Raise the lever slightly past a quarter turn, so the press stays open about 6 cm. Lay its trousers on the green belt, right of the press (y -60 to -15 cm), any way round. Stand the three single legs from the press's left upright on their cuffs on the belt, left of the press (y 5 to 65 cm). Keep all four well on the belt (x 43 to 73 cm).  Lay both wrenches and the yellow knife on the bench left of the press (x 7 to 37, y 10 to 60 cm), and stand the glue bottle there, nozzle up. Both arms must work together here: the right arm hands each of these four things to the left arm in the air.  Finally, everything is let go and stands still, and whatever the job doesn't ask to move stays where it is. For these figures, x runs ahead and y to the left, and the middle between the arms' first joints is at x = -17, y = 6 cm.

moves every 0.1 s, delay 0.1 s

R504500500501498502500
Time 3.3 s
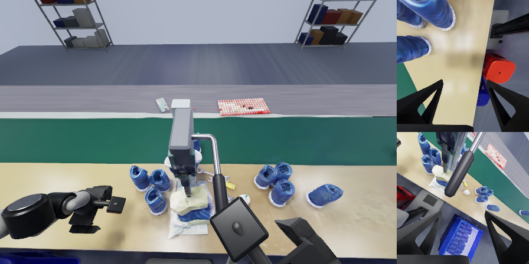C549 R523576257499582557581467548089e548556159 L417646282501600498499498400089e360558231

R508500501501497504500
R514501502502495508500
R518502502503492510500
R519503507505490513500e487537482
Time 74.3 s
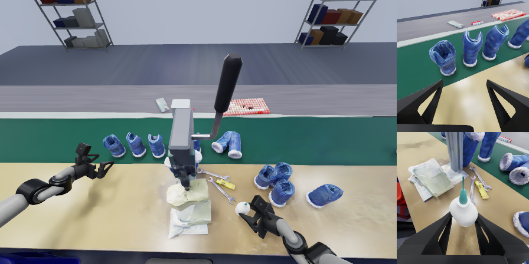C549 R541664289437558551563500578044e558561228 L393653339536555575590500457089e357589226

R489494483501494500490 L520500473500511499500
R487496477500493501490 L526500467500513499500
R491496484500495501490 L516502476499508499500
R491497485501495500490e505497489 L514502476499508500500
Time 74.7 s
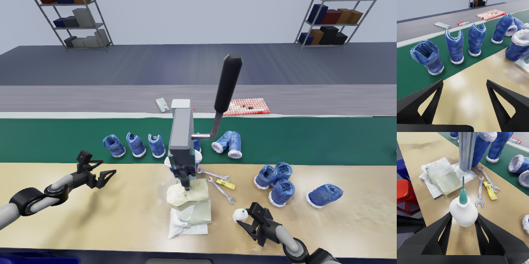C549 R537663283433558547558501582044e559559226 L400653330546554571584499446089e354584223

R489497481501494500490e505497488 L520499473500511500500
R490499478500494500490 L526500467499514500500
R494502479499496500490 L515501477499509500500
R491501482500495500490 L515500477500508500500
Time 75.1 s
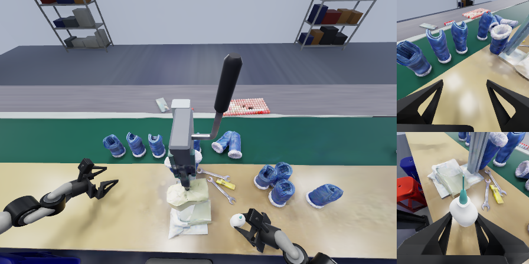C549 R534663278431558542552500585044e560558224 L407652320556554563576499435089e353578222

R486499483501494501490 L520499472500511500500
R483500478500493501490 L526500466499513499500
R487499485500495501490 L515501477499509500500
R485498490500494501490 L515500477500509500500
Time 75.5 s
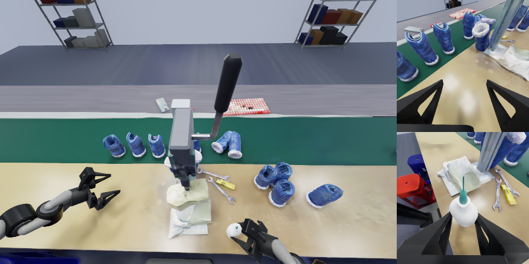C549 R529664271428558537546500589044e560558223 L415651309564553555565499424089e352572220

R481498491501493501490e502499495 L520499473500511500500
R476499488500492501490e503500495 L525500466499513499500
R485500492500495500490 L517500477499509499500
R487502491499495499490 L516500477500509499500
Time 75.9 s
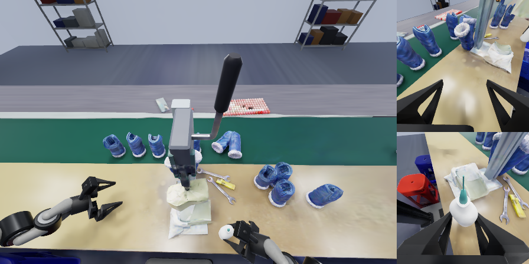C549 R522663270424557532539499592044e560558223 L422651300571553546555499417089e352569220

R482501495500494500490 L520499472500511499500
R475501494499493501490 L525499466499513499500
R481499497500495501490 L516500476499508500500
R481499497500495500490 L516499477500508500500
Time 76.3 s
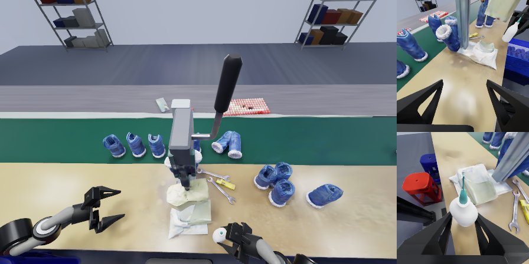C549 R515663269422557527533500594044e560559224 L429650290577552536543499410089e352567220

R480500496500494500490 L520499473500511500500
R474500496500492500490 L525498468500513499500
R481499497500494500490 L517499477500509499500
R482499497500494500490 L520500480499509499500
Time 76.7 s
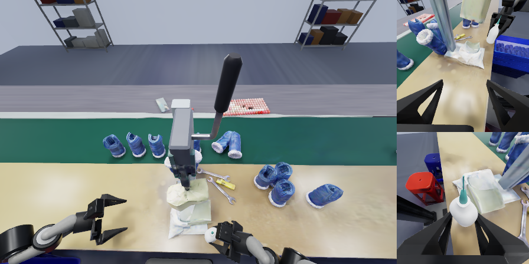C549 R508664269421557522526500596044e559559227 L437649280582552525529500404089e352568219

R479500496500494500490 L527500479499512499500
R474500496500493501490e499504505 L535498476500514499500
R481499496500494501490e500503502 L522498486500508499500e504507502
R484499499500495500490 L524499492500508499500e506511506
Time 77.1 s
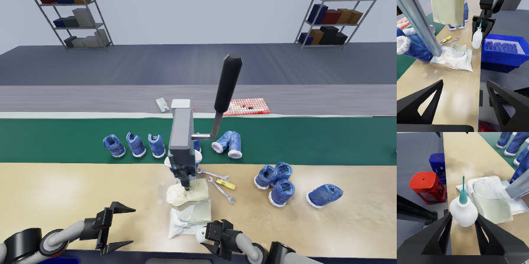C549 R501663270420557518521498598044e558560229 L447650271585550513516497401089e353572220

R481502495499494500490 L530497500503511500500
R474500496499492501490 L539490506505513499500
R480499497500493501490 L529495498501509498500
R481498497500493500490 L528501497500507499500
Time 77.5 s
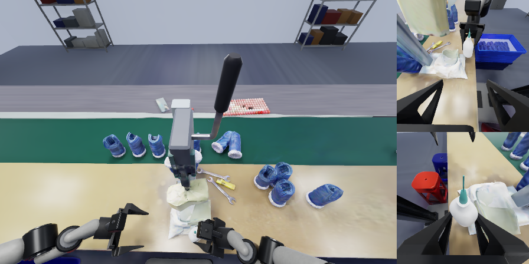C549 R494665269419557512515500599044e557562231 L458649271587550502503500400089e355580223

R479499497500493500490 L532507497500506500500e511524516
R475498497500492501490 L538506497500506499500e515526520
R481498498500494501490 L526503502501504500500
R485498498500496500490 L520502507503502500500
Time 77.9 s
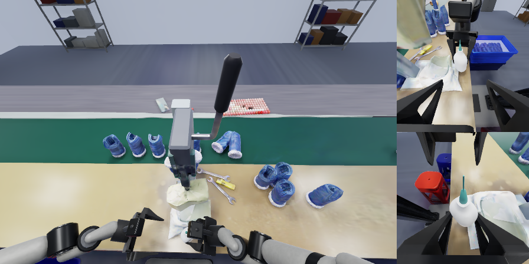C549 R487665269418557507509500600044e556563234 L470651268587549495495499400089e359589227

R486498498500497500490 L518507502
R485498498 L517509500
R488498499 L515506499e509509510
R491498500 L512507500e507505510
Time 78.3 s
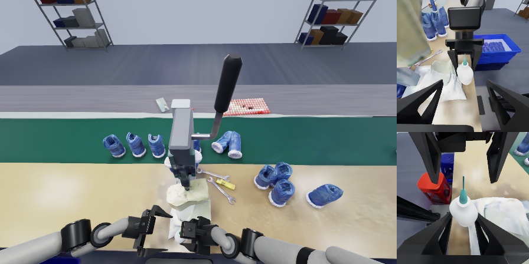C549 R483665269418558505507501600044e555564236 L477655267586550494493499400089e363595230

R492498500 L509504502
R493498500 L508500505
R494498500 L505503502
R494498499 L504505502
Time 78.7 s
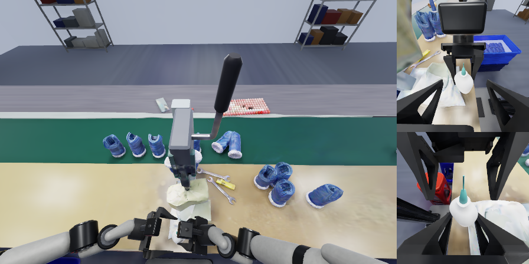C549 R481665269418558505506501600044e554564237 L479655268587549494493500400089e365597232

R494498500 L504504501
R494497500 L505504500
R495498500 L504504500e504500506
R496498499 L502503501e503498505
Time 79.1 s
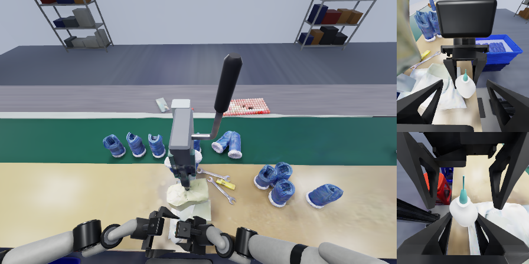C549 R480665269418558504506501600044e554564237 L481656268586550495494500400089e366598233

R497498499 L500501502
R498498499 L501497504
R498498499 L501498502
R498498499 L501499502
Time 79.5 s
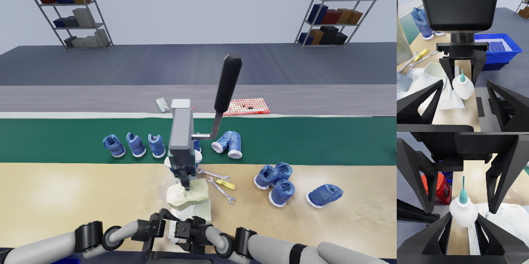C549 R479665269418557504506501600044e554564237 L481657268586551494493500400089e366598234

L501499502
hold
hold
hold
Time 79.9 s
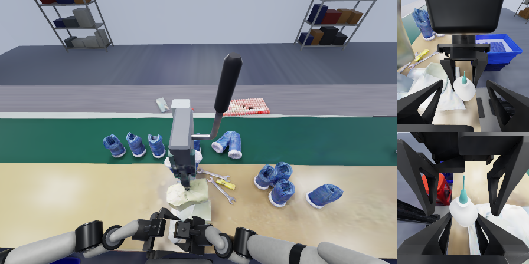C549 R479665269418557504506501600044e554564237 L481656268586550495494500400089e366598234

hold
L500500500500500500460
L500500500500500500460
L500500500500500500460
L500500500500500500460
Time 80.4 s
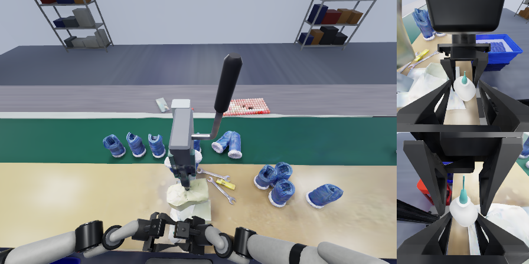C549 R479665269418557504506501600044e554564237 L481656268586550495494500400044e366598234

L500500499499500500460
L500500499499500500460
L500500499500500500460
L500500499500500500460
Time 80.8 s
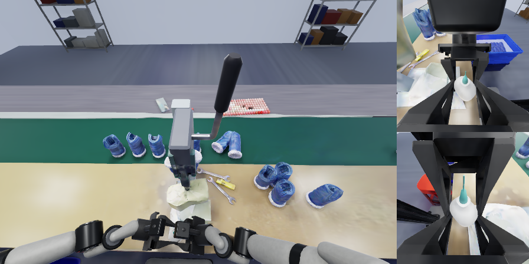C549 R479665269418557504506501600044e554564237 L481656268586550495494500400042e366598234

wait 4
R501500500500499500522
R500500500500499500522
R500500500500499500520
hold
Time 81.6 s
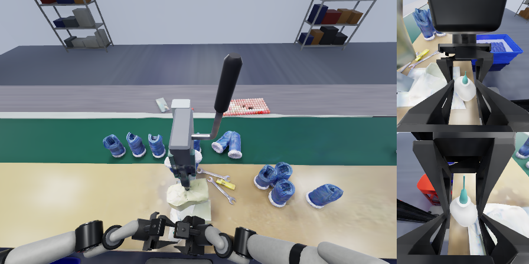C549 R479665269418557504506501600064e554564237 L481656268586550495494500400042e366598234

hold
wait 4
R507497500 L494500501
R514495499 L488500501500499500490
R526491500 L477500501500498500490
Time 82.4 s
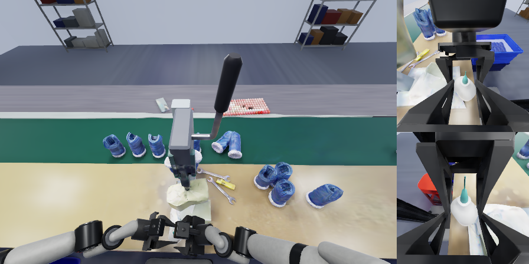C549 R481663269418557503504500600064e555562235 L478657269586551496495500400042e364595232

R536490499 L471499501499497500490
R530493500 L477499501
R530495499499503498500 L476500502500498500490
R532494498499503497500 L473498503500498499490
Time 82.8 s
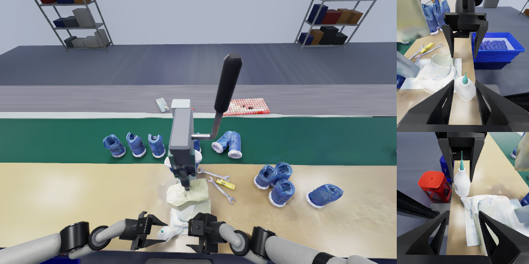C549 R491660269418558504504499600064e557558231 L470657270586550499498501400042e361589230

R540493500499503496500 L466500504499497500490
R527496502499503498500 L478501501
R526497502499503498500 L482502507499498500490
R530496502498503496500 L479502515499497499490
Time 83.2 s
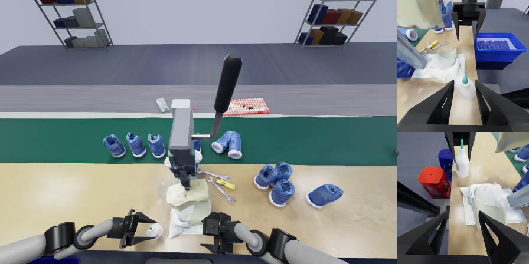C549 R502658270421561505506500600064e558554226 L461656272587550502502500400042e358583227

R539496504498505495500 L473502521500496500490e498488501
R529497504499505496500 L481503512e499491502
R527499503499504496500 L489500516500499500490
R531498505499503496500 L492499525499498499490
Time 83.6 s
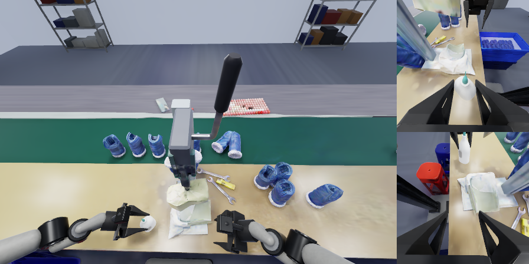C549 R514657271425566507510501599064e559551222 L453658278586550506507500400042e358582228

R539497508499505495500 L489501533500497500490
R527496507500504497500 L495499520
R520498513499504496500 L497500519499499499490
R522500521499504495500 L495501526499498499490
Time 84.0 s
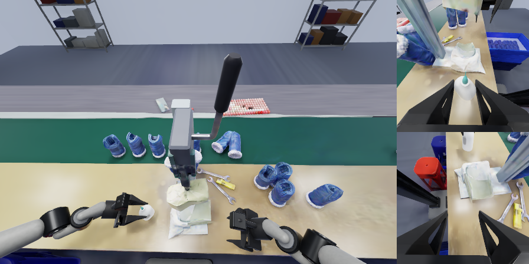C549 R525656273429570509514502599064e559550221 L450658288586550509510500401042e359584230

R529500529499505493500 L492502535500497500490
R522503531499505494500 L493501533500498500490
R512506533498504494500 L495501532499498499490
R507507536499504495500 L494501532499497499490
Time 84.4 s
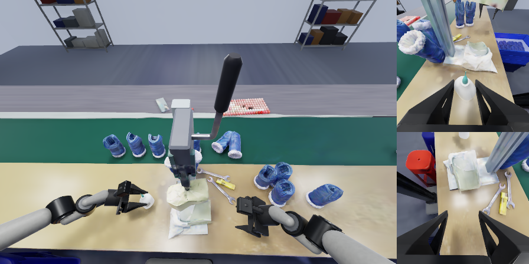C549 R534656286437577512520501598064e558551225 L446659302585550513515500401042e361588233

R503505522499503497500 L498500520
R504506521498503497500 L498500520
R506509526498503496500 L495501526499499500490
R505508537499504495500 L492500534500497500490
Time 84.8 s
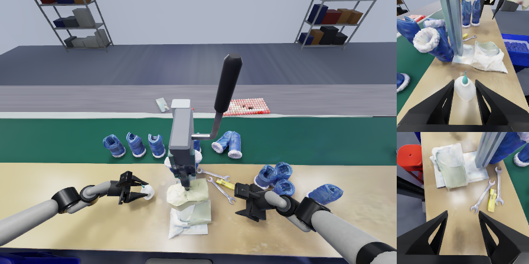C549 R537658299443581514523500597064e556554232 L443661314585551516519500402042e364592237

R500505522499503498500 L498497521
R500510520498503498500 L499500520500499499490
R504515525497504496500 L495503526499498499490
R503515531498504495500 L493503531499497500490
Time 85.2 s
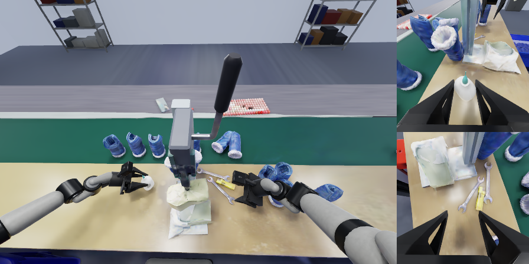C549 R539661308448584515527500596064e554557238 L441662322585550519522500402042e367594240

R497509520499502498500 L498500520
R498514511499502498500 L502506509
R501519506498503497500 L501513503
R500519507498503497500 L500515502
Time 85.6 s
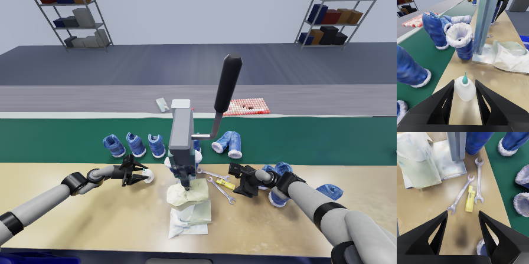C549 R539665315451586515529500596064e550562244 L440664329584551521524500403042e371598243

R497515508 L502513500
R500512507500502498500 L502510500
R501511504 L502507500500500499490
R501509503 L502506500
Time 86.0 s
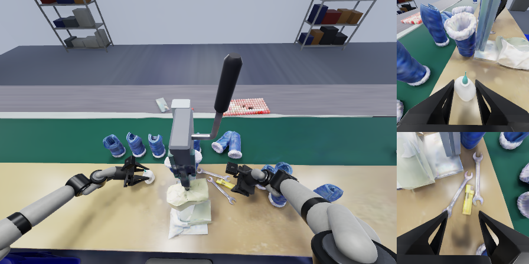C549 R537670318453587515530500595064e548565247 L440668329584550520524499403042e373601244

R502507503500501498500 L501506500
R502507503 L500505501
R502507503 L500504501
R501507503500502499500 L501504500
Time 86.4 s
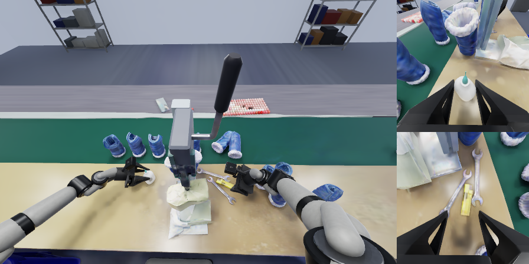C549 R537672319454588515530500595064e547567248 L440670330584550521525500403042e374602245

R501507501 L502504499
R502505501 L501503498
R503503500 L501503497
R503502500 L500503497
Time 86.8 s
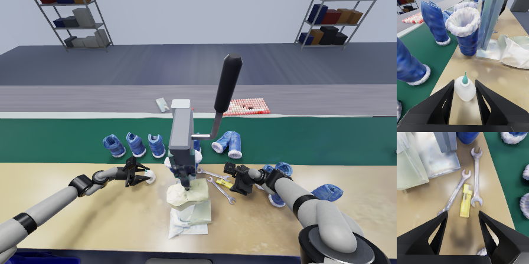C549 R537672320454588515531500595064e547568249 L440670331584550521525500403042e374603245

R503502500 L500503497
R503502500 L500503497
R502501500 L501503497
L500503498
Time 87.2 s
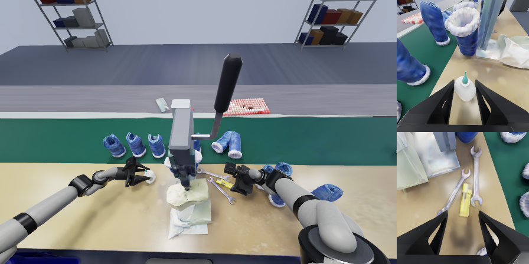C549 R537673320455588515532500595064e547568249 L440670331584550521524500403042e375603245

L500502499
L499502499
hold
hold
R500503500500501500480
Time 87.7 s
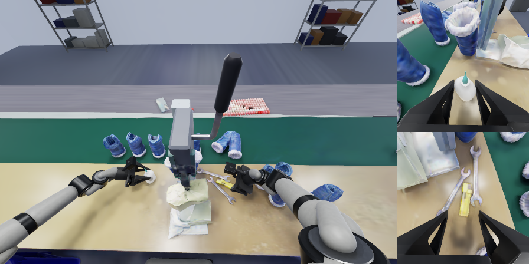C549 R538673320455588515532500595064e547568249 L440670331584549521524500403042e375603245

R501506500500502500480
R501509499500503500488
R500509500500504500500
R500506501
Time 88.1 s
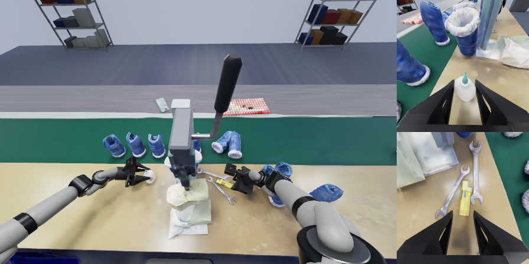C549 R539676319457589516535500594042e547570249 L440670331584549521524500403042e375603245

R499505502500503501500
R499506502500503501500
R499508501500503501500
R499508501500503501500
